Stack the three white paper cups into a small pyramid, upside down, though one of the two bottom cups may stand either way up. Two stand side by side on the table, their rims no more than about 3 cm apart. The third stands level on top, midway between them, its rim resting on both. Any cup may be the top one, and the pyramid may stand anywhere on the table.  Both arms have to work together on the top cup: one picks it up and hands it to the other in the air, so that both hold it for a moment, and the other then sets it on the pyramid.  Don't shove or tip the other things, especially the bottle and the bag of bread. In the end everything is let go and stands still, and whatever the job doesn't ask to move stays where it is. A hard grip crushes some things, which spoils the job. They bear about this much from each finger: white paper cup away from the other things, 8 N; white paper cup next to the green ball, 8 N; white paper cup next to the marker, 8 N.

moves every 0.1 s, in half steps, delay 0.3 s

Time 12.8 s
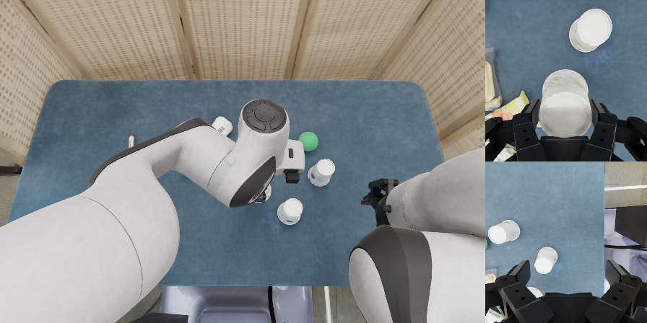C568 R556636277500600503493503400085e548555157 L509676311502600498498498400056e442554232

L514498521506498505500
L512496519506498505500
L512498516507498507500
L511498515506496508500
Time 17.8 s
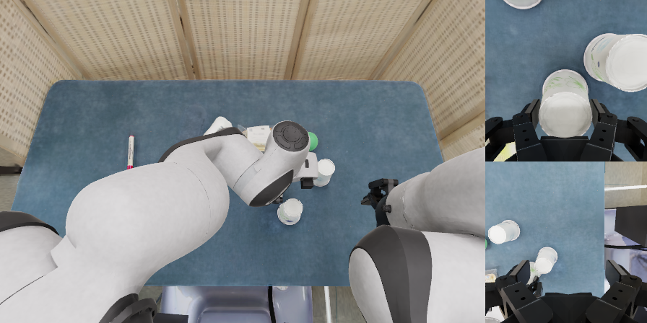C568 R556636277500600503493503400085e548555157 L518699315500600500499500400056e452565248

hold
hold
hold
hold
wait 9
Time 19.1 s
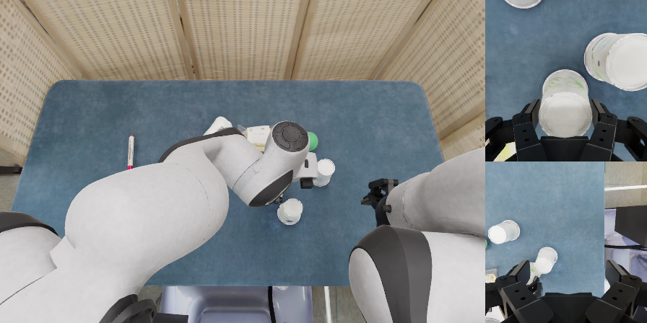C568 R556636277500600503493503400085e548555157 L518698315500600500499500400056e452565248

L499500499500500500529
L500500500500500500529
L500500500500500500527
L500500500500500500515
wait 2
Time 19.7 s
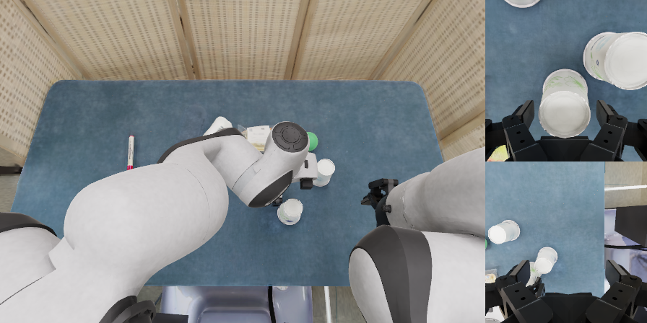C568 R556636277500600503493503400085e548555157 L518698315500600500499500400077e452565248

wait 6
L501480499501498496500
L503462500501498490500
L504452498502498474500
L506448497501496460500
L501452493500498449500
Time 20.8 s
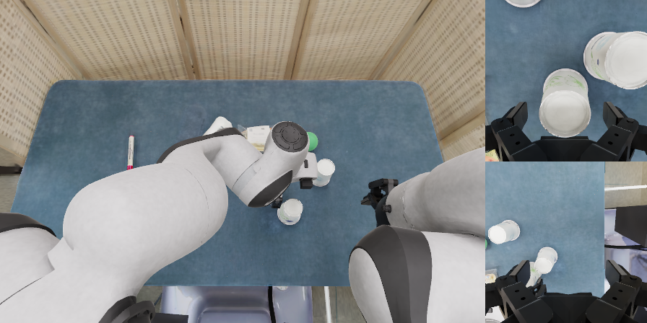C568 R556636277500600503493503400085e548555157 L518697315500600500499500400085e451564247

L493458493502498448500
L490462491503498446500
L488464489505498447500
L489464488505498447500
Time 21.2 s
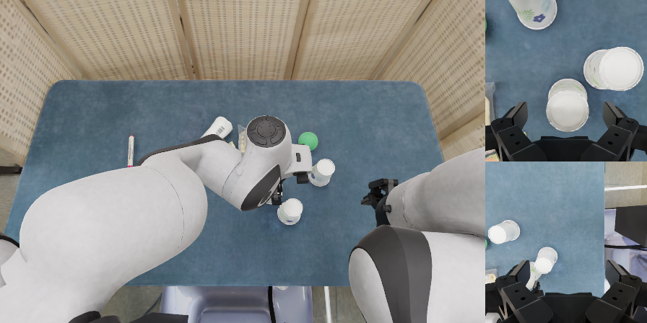C568 R556636277500600503493503400085e548555157 L520689316523597501502501400085e444560244

L487464488506498449500
R499514518500498500500 L485466489506498449500
R500528538500496500500 L484468488505498447500
R502548561500494500500 L487474491505498450500
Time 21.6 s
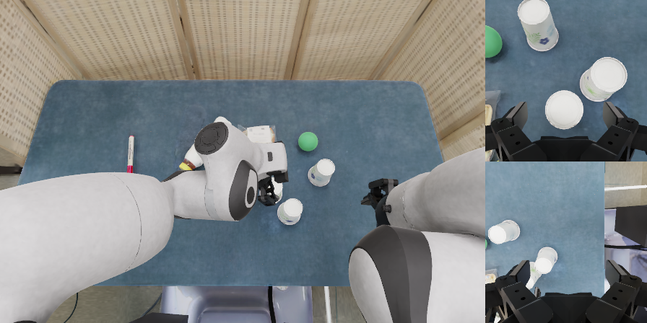C568 R556636277500600503493503400085e548555157 L518684314549587503505501400085e434557243

R502564578497490500500 L493480493503498452500
R501570582494488500500 L503484497502498453500
R500572586492488500500 L508484497501498452500
R499568594493488499500 L510482495499498450500
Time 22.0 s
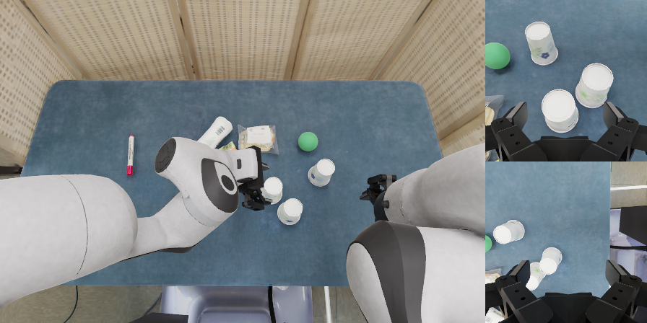C568 R556639282500600506494506400085e548553162 L513679311566575507506504400085e422557243

R499566596494488500500 L510482495499498450500e395554545
R499566599494488500500 L507480495500496449500
R500566598494488500500 L504480496500496449500
R500566598494488500500 L504478496502496450500
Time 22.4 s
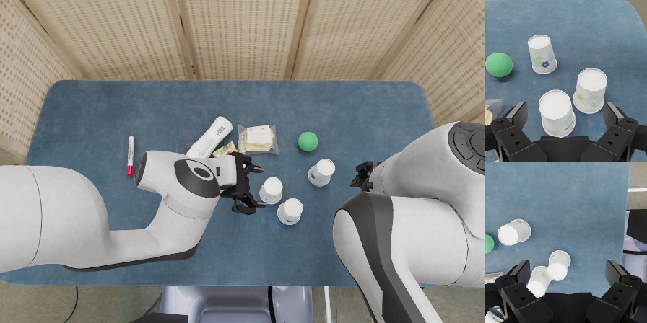C568 R556649293500600504498504400085e549548177 L510679309578563507507503400085e410561246

R500568598497486500500 L503478497503494449500
R502570599497486500500 L501476499503494449500
R502570596497488500500 L499478501503492449500
R502572596496488502500 L494480503503492449500
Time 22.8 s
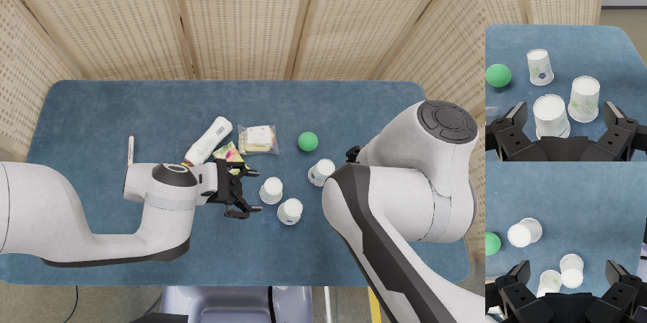C568 R556658304500600503502503400085e550546194 L508678306588547507508501400085e398566249

R502576593497488500500 L493482505503490449500
R500578592497488500500 L493482505503490449500e419584521
R501584582497490500500 L498486509502492462500e440568518
R501584571497490500500 L502488513503492473500
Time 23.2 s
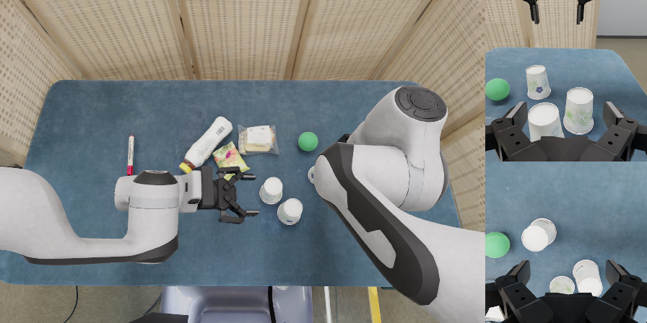C568 R557666315500600502507502400085e551548210 L506677304595529508508500400085e388573250

R500578559497492500500 L506488517505494483500
R500568551499494501500 L509488517504496487500
R499548540 L506488517505496488500
R497540530 L505490518504496490500
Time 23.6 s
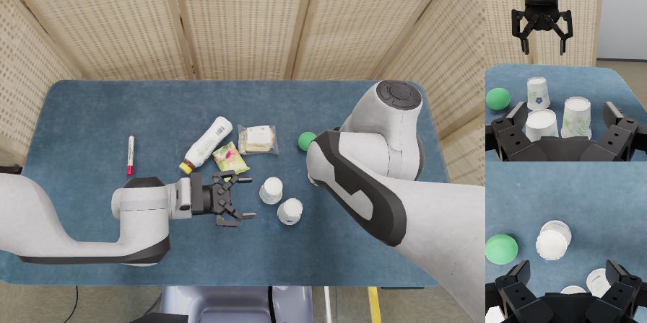C568 R557677324500600500511500401085e551552223 L505676302598518510510499401085e382579251

R498534523 L505492518504496490500
R497532519 L502496518501494493500
R498532517 L501498517500496494500
R497532516 L501500511
